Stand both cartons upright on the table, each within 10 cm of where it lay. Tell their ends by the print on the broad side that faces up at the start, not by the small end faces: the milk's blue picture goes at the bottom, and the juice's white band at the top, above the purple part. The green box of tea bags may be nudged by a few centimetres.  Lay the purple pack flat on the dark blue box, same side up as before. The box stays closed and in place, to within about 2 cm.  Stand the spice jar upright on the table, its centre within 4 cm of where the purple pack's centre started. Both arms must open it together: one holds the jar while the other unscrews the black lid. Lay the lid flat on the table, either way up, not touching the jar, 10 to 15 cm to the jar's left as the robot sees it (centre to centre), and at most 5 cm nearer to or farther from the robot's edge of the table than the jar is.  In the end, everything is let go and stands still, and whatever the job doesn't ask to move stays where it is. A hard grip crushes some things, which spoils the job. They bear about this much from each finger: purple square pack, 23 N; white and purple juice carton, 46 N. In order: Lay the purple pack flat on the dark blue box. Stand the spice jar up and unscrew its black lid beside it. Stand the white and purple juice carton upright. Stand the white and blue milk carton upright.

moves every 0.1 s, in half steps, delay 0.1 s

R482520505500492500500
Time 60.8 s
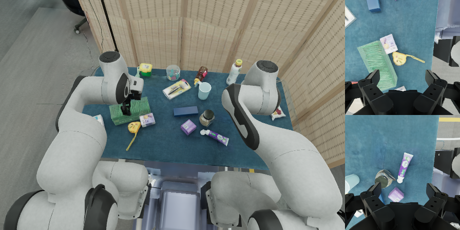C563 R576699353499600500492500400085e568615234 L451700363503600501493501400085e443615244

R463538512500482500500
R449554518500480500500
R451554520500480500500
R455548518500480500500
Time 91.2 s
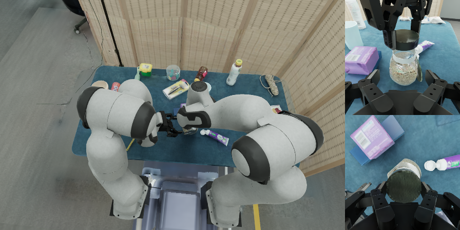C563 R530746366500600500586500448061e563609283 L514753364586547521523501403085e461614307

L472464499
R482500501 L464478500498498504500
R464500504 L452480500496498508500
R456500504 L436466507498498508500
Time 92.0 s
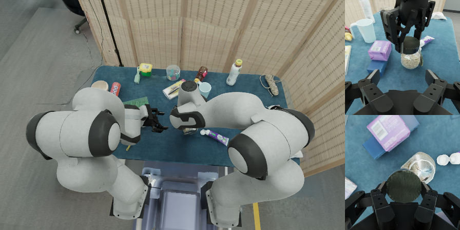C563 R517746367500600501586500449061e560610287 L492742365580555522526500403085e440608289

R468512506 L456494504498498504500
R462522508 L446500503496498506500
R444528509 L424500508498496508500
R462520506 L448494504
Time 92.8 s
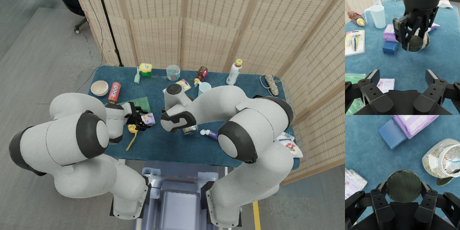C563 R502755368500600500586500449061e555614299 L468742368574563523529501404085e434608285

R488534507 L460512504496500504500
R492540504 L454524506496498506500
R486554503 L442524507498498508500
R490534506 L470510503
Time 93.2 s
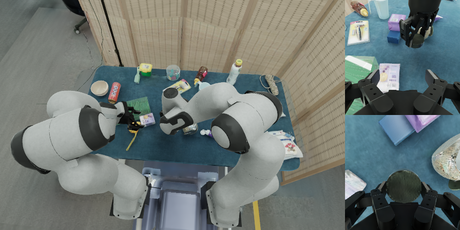C563 R499763368500600500586500449061e553618306 L457745369571566522530500405085e435608288

R498522506 L482514501500498502500
R500522504 L484522503
R500532500 L478526505498498504500
R498528504 L484518507
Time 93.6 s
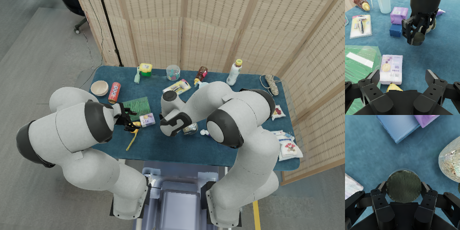C563 R498769369500600500586500449061e550622310 L452749369570568523531500405085e436609292

R500516504 L492508504
R500512504 L498504502
R500516502
R500518504
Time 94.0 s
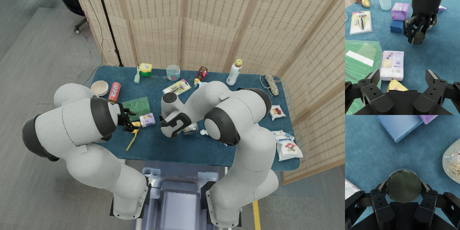C563 R498772369500600500586500449061e549624313 L451751369569569522531500405085e438609296

R498518502
R498516504
R500512502
R500506504
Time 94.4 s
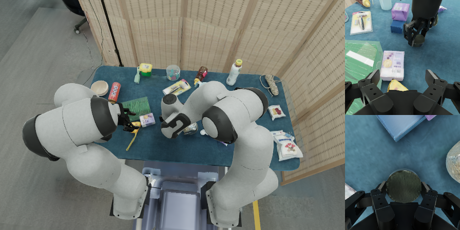C563 R498775369500600500586500449061e548625314 L451751369569569523531500405085e438609296

hold
hold
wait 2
R502502502500500500514 L522514501500500500490
R500502502500500500513 L546528500500502500490
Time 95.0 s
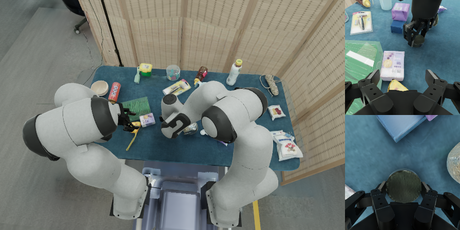C563 R498775369500600500586500448061e548625315 L451751369569568523531500405084e439610297

R500502500500500500513 L564542501500504502492
R500500500500500500507 L558544505
L538530508
R500474500 L527530511
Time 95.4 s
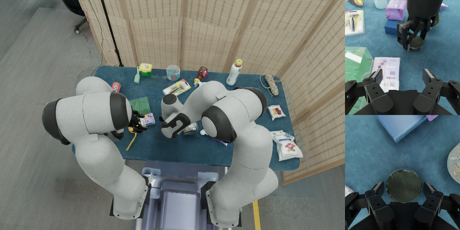C563 R498775369500600500586500449075e548625314 L463759370569569521529500404075e446612306

R500450500 L525530517
R502426496 L515526521
R506424494 L505514524
R506438494 L495500524
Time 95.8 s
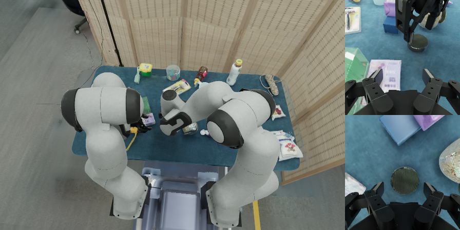C563 R498765370501600501586500448075e551620308 L467764373569569522529501404074e453616314

R512440493 L493500520
R516438491 L493502520
R520432491 L491500524
R533440486 L491500520
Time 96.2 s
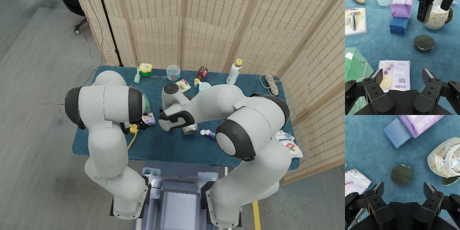C563 R501751369501600501586500448075e555614298 L466764378569569522530501405074e454617316

R545450484 L493502514
R547462484 L493502512
R549470484 L494510508
R557480479 L498518500
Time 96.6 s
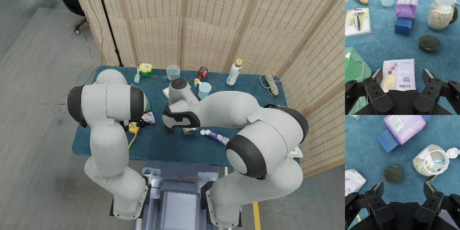C563 R509741367501600501586500448075e559610286 L465764381569568522530501405074e454618318

R565484481 L500522496
R565486481 L498530494
R563488481 L494536492
R569492479 L488542491
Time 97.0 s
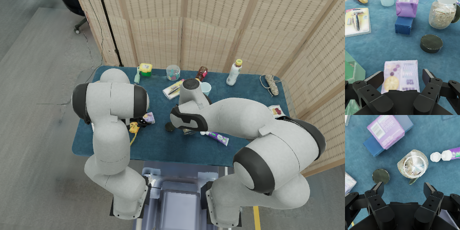C563 R522738364501600500586500448075e563608276 L466767382570568522529501404074e456620321

R543496486 L490530490
R541496486 L491528488
R551494484 L491534488494500504500
R575490480 L491542488494500504500
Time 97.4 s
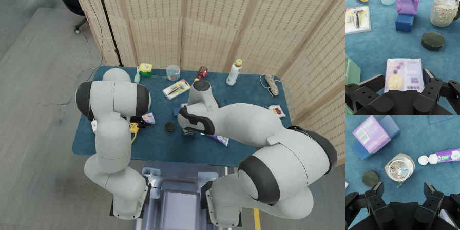C563 R533737361501600500586499448075e565607270 L466769383571566523530502405074e457622325

R543492486 L491540488494500506500
R500500500 L500500500500500500500
R500500500 L500500500
R510498500 L498486500
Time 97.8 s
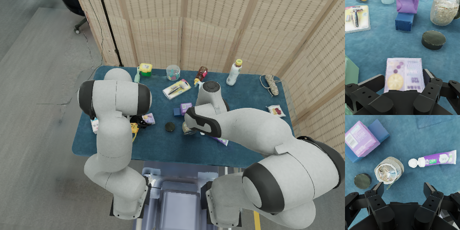C563 R540736359501600500586500449075e567607265 L466770383571566523530501404074e457623326

R512498495 L500488498
R500500496 L500490498e495492488
R498500496 L500498496
L500500498
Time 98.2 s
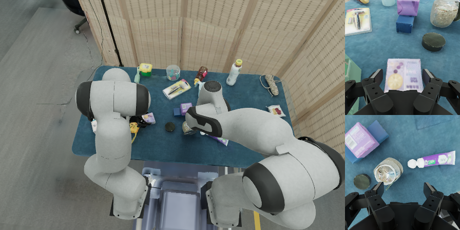C563 R541736359500600500586500449075e567607265 L466769383572566524530502405074e457622325

hold
hold
hold
hold
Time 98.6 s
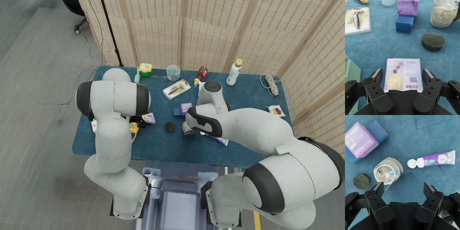C563 R541736359500600500586500448075e567607265 L466769383572566523530502405074e457622324

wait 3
L498502496498500504500
L496504492496502506500
L498510492496502504500
L496516494
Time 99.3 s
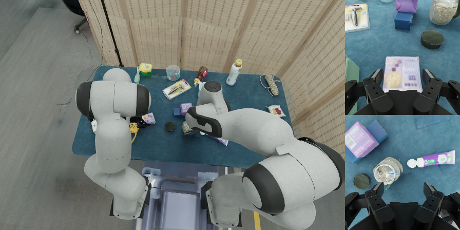C563 R541736359500600500586500448075e567607264 L465769382570568522529501404074e457622324

L494520498
L496518502
L500510504500500500460
L502504502500500500460
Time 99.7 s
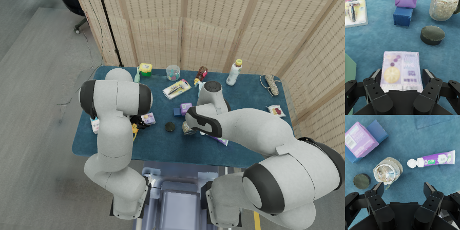C563 R541736359500600500586500448075e567607264 L464772381570569521529500404073e458624326

L500502502500500500460
L500502500500500500460
L500502500500500500460
L500502500500500500460
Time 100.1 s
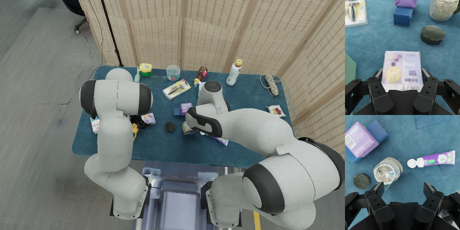C563 R541736359500600500586500448075e567607264 L464772381570569521528500404064e458624326

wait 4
L502480498
L504460496
L508436492
L507432486
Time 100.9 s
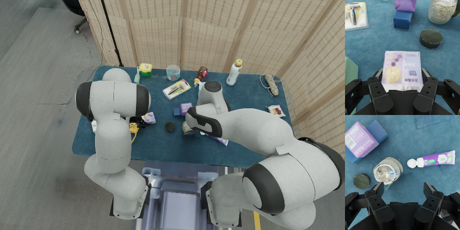C563 R541736359500600500586500448075e567607264 L465767381569569521528500404064e456621322

L509442482
L509448484
L506470490
L502490496
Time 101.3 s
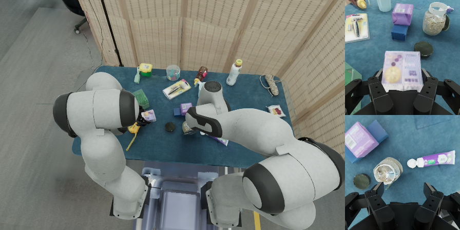C563 R541736359500600500586500448075e567607264 L467756379569569521529500404064e450613309

L500504498
hold
L502496502
hold
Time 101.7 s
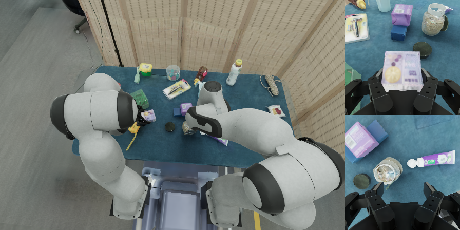C563 R541736359500600500586500448075e567607264 L466756378569569520528500404064e449613308

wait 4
L500500500482480495490
L500500500461462490490
L500500500445446485490
L500500502435436481490
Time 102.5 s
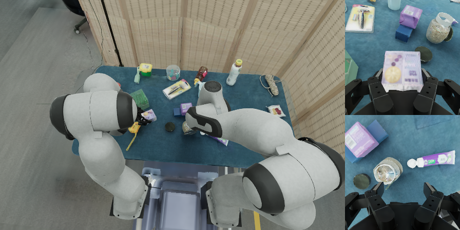C563 R541736359500600500586500448075e567607264 L467756378569569521547479414064e449613307

L500500502433434481490
L502500500431434481490
L500500500431432481490
L498500500431432481490
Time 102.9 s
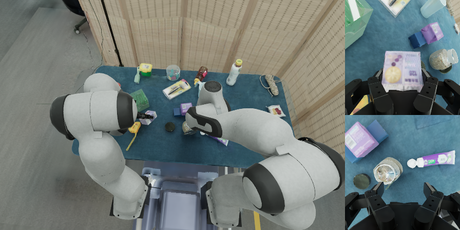C563 R541736359500600500586500448075e567607264 L467756378569569522572438469064e449612307

L500498500431432481490
L502498500431432481490
L502500500431432481490
L500500500431432479490
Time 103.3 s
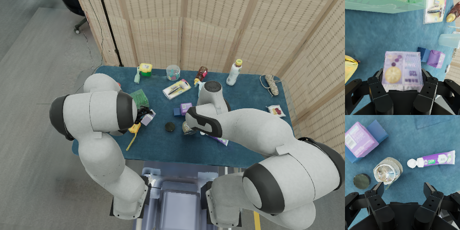C563 R541736359500600500586500448075e567607264 L467756378568570522558430542064e449612307

L500500500431434479490
L500500502431434479490
L500502502431434481490
L500502502431434481490
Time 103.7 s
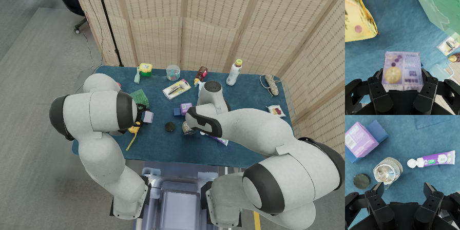C563 R541736359500600500586500448075e567607264 L467755378569570521511461592064e449612307

L500502500441446485490
L498500500453458488490
L498514502476478493490
L500528500494496498490
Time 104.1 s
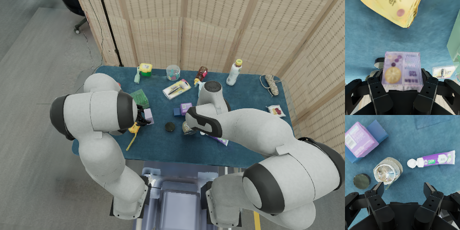C563 R541736359500600500586500448075e567607264 L467755378569570520473500596064e449613308

L500538500
L500534502
L500524504
L498520504e501512522
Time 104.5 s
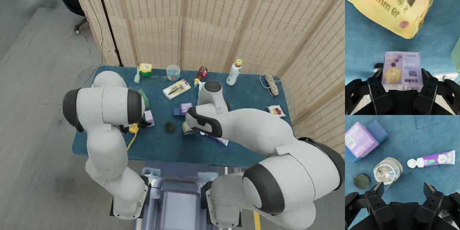C563 R541736359500600500586500448075e567607264 L467762378569570519472501596064e453616314

L500514502e497506514
L498512502
L498516500
L500520502
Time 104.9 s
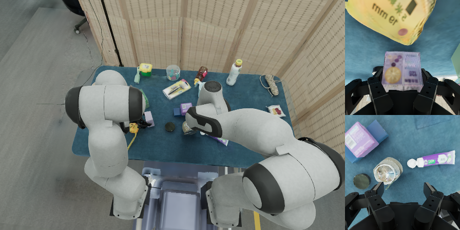C563 R541736359500600500586500448075e567607264 L467764378569570520472501596064e454617317

L500518502
L500512502
L500506500
hold
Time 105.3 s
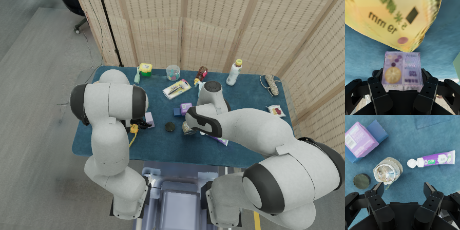C563 R541736359500600500586500448075e567607264 L467767378569570520472501596064e455619320

hold
hold
L500502500500500500521
L500502500500500500521
L500502500500500500521
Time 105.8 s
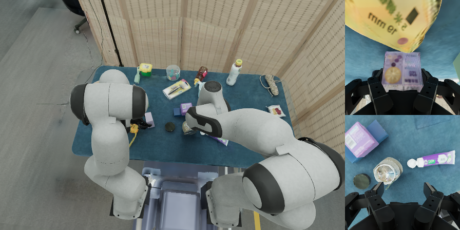C563 R541736359500600500586500448075e567607264 L467767378569570520472501596067e455619320

L500502500500500500515
L500500500500500500506
hold
hold
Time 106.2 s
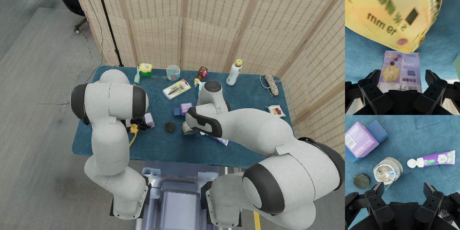C563 R541736359500600500586500448075e567607264 L467767378569570519472501596085e455619319

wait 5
L490474496
L480450493
L465418490500496500500
L461412486500492500500
L461420484500484500500
